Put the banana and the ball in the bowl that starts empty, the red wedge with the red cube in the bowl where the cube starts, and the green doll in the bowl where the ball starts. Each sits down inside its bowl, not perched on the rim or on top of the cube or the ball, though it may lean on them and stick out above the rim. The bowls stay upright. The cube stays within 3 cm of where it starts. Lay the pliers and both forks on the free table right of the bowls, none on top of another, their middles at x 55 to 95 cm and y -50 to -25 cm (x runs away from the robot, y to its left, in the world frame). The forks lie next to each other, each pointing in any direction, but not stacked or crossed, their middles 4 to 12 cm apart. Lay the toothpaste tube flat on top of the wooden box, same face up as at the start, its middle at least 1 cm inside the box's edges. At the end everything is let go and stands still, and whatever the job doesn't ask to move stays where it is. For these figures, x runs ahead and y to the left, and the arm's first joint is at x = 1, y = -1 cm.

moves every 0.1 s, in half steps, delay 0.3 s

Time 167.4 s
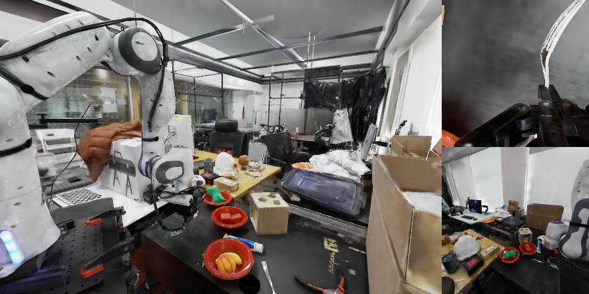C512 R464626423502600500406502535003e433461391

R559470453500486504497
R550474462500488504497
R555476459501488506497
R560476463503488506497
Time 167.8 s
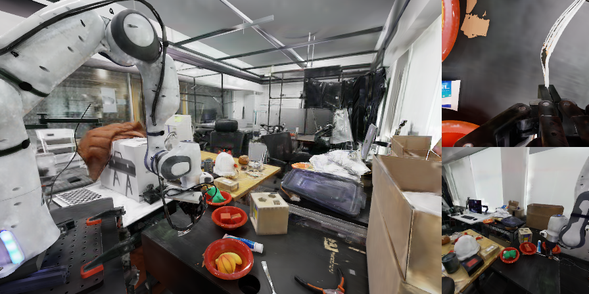C512 R473620415502600499405502532003e436456384

R568476462503486506497
R561482470502488504497
R567484470502488504497
R571486469502488504497
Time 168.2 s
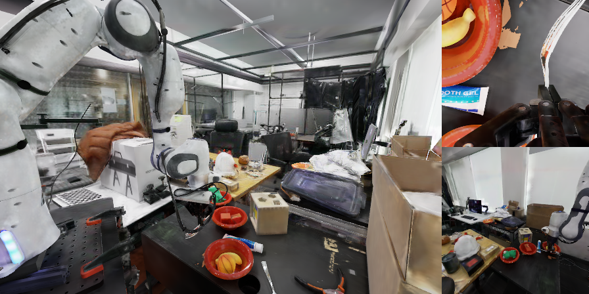C512 R481617407501600499404502528003e439453377

R579488466502486504497
R568490476502488504497
R573494473502488504497
R577496471502488504497
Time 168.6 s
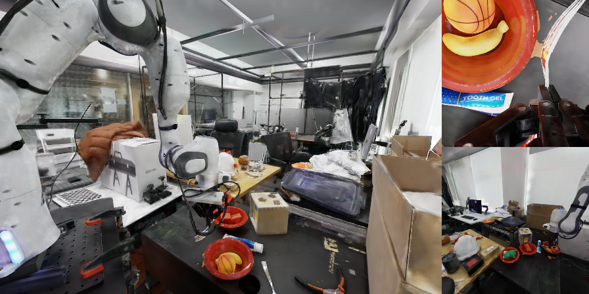C512 R490614400501600498403501524003e442452370

R585498468504486503497
R572502475504488503497
R578508475504488503497
R581516474504488503497
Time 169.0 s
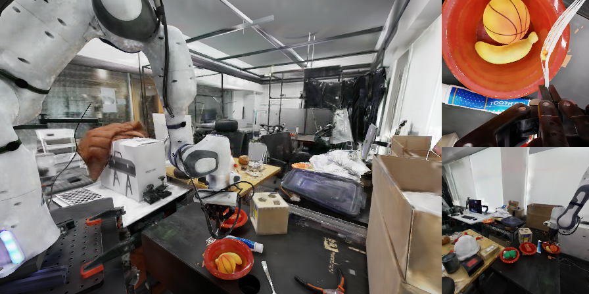C512 R499611394501600498402501521003e445452364

R591520471504486503497
R578524480504488503497
R582528478504488503497
R586534478504488503497
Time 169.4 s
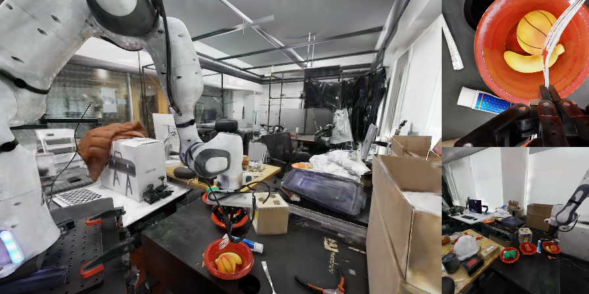C512 R509609387501600498401501517003e447453358

R596536474504486502497
R582534482504488502497
R584540482506488501497
R587546483506488503497
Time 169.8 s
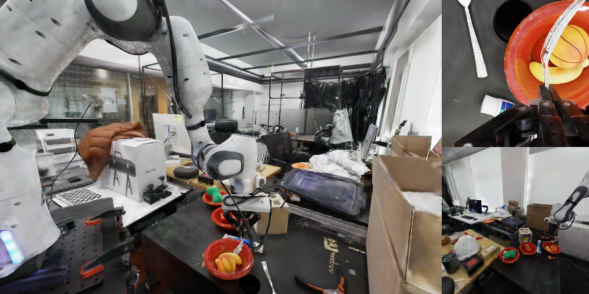C512 R519610381501600498401501512003e451457354

R596552480506488503497
R583548486506490503497
R585558490506490503497
R584564492506490501497
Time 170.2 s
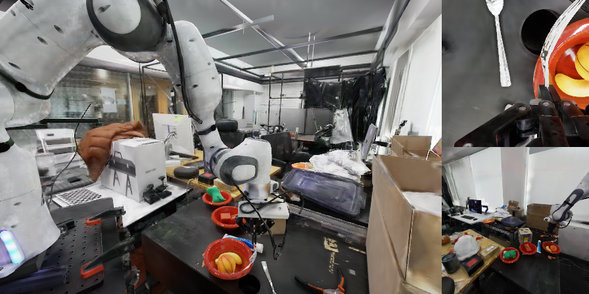C512 R529613376501600497400501508003e455463351

R586568494506490501497
R578568499506492501497
R568566500506492501497
R559560503506494501497
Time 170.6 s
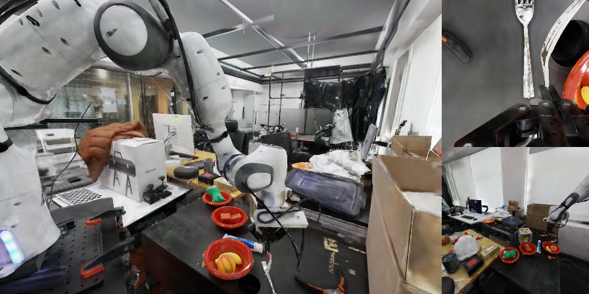C512 R539618373500600497400500504003e458471349

R551554506506494501497
R543548505506494501497
R537542506506496501497
R529534505506496501497
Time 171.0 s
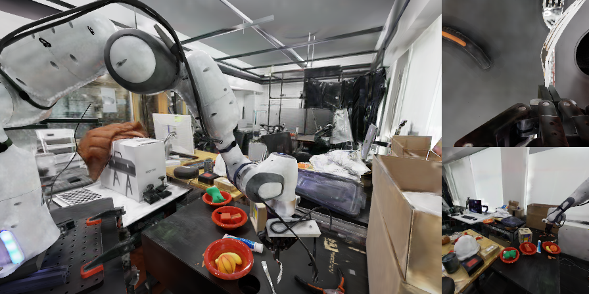C512 R546624372500600497400500502003e461481349

R525532505506496503497
R525532505506496503497
R521528506506496501497
R521528506506496501497
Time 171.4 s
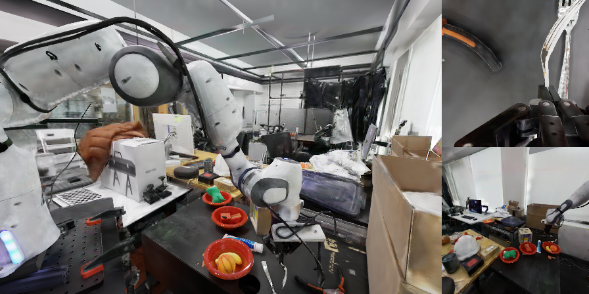C512 R549627372501600497400501501003e462487349

R517528504506496501497
R517528504506498501497
R517528504506498501497
R515524504506498503497
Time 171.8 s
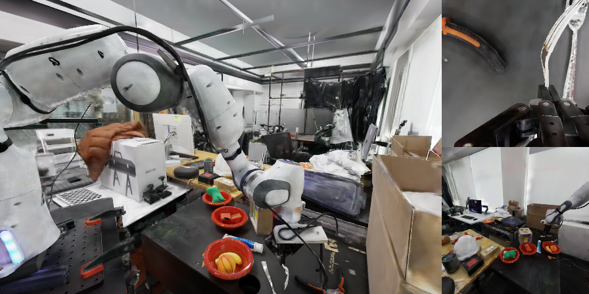C512 R551629372500600497400500500003e463489349

R513522505506498503497
R511520505506498501497
R511520505506496501497
R511520505506496501497
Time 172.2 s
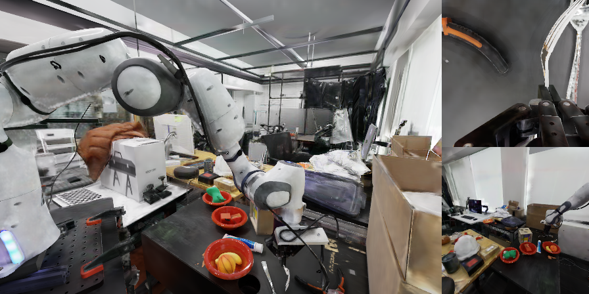C512 R552630372500600497400500500003e463491349

R510516503506498501497
R512510501
R512502499
R508498501
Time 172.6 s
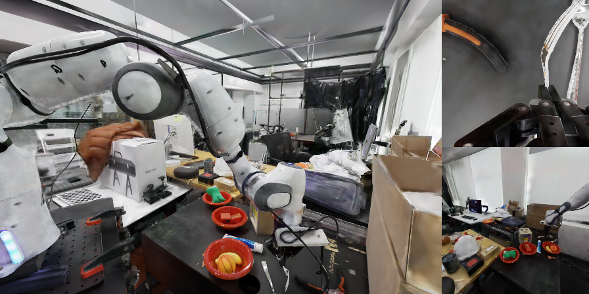C512 R551631373499600498400499499003e463493349

R502496504
R498496504
R497498504
R496498500
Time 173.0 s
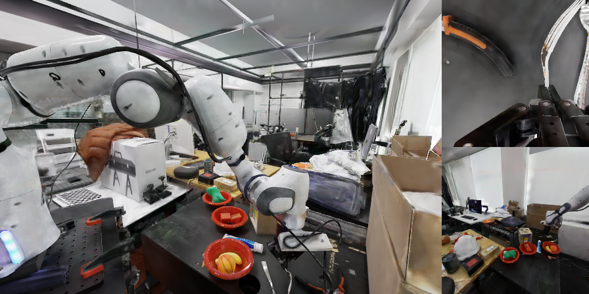C512 R553633372500600500400500499003e463495348

R496498498
R496498498
R496498498
R496498498
R496498498
R496498498
R496498498
R496498498
R496498497
R498498496
R498498496
R500496498
R500496500
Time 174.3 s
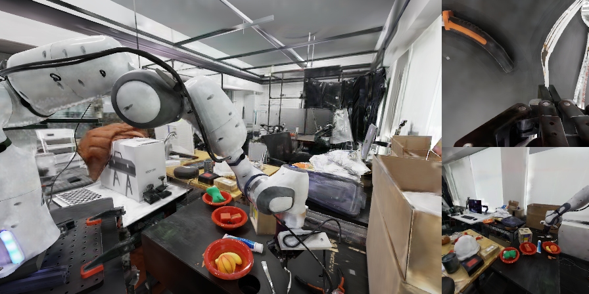C512 R553633373500600500400500499003e463495348

R500496500
R498496500
hold
hold
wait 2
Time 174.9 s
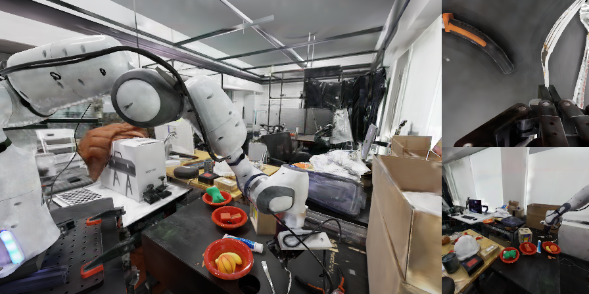C512 R553632372499600500400499498003e463495348

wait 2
R506512499500496500497
R510522497500490502497
R510522497500490502497
R510530497500488502497
R512536499502488502497
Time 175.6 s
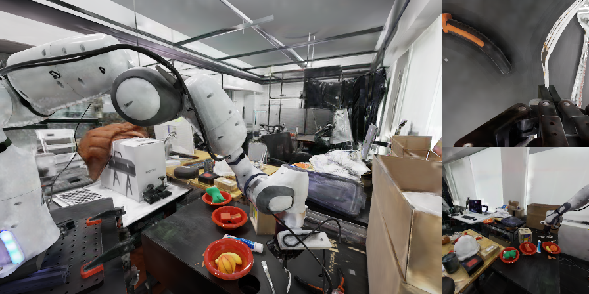C512 R552632372499600500400499498003e463495348

R514534498502490502497
R516536498502492502497
R516534500502494500497
R518530500
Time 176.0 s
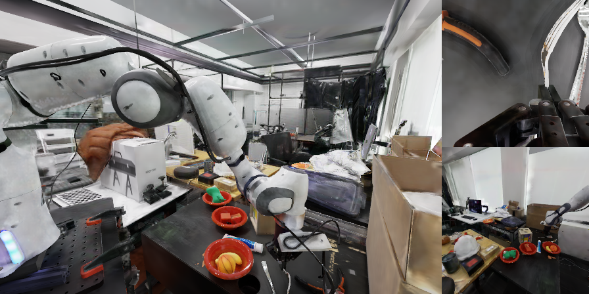C512 R552634372498600499400498494003e463496348

R516528500
R516528502
R516526502
R516526502
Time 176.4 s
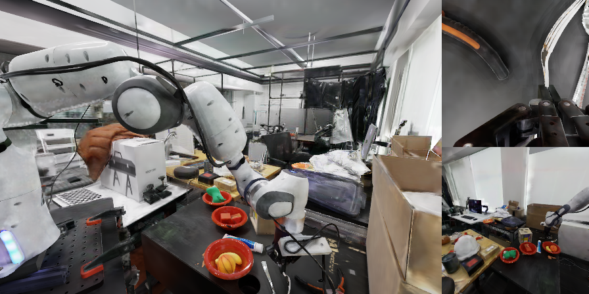C512 R552637372498600499400498493003e463498348

R516524502
R516522502
R516520502
R516518502
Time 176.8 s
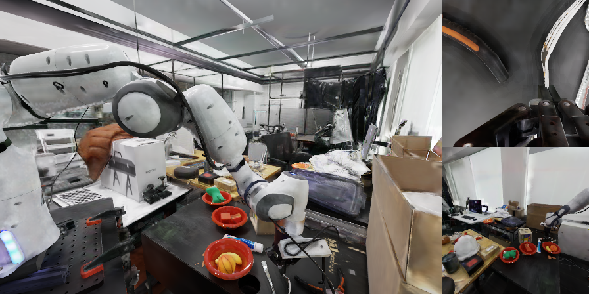C512 R552638372498600500400498493003e463500348

R514516502
R514516502
R517512504
R521504506
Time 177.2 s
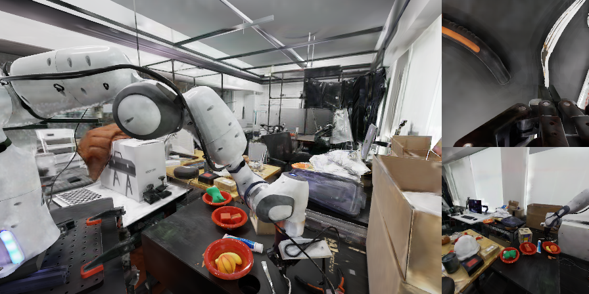C512 R552639372498600500400498493003e463501348

R519502504
R517502504
R514502502
R512502501
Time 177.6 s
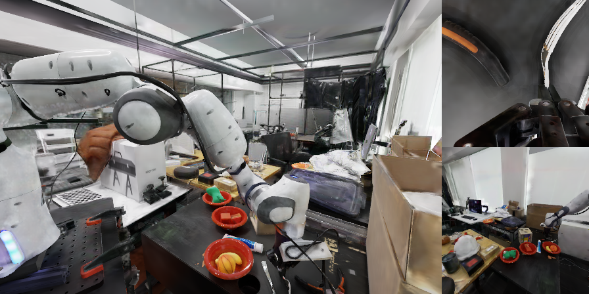C512 R552640372497600500400497491003e463503348

R508502499
R506502497
R504502498
hold
